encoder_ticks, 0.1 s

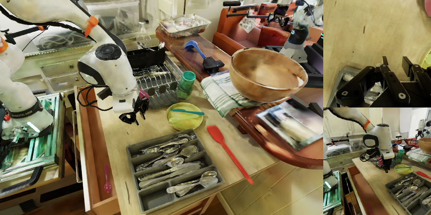R joints -21 8 -11 -132 20 146 18, 479 -272 105, 18 9 -98, 90 38 20, 30. Camera 402 -756 655, 24 67 -70, 94 -34 0
1809,2140,1922,545,2278,3705,2258,30

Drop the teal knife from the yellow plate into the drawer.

1834,2218,1935,640,2234,3693,2285,30
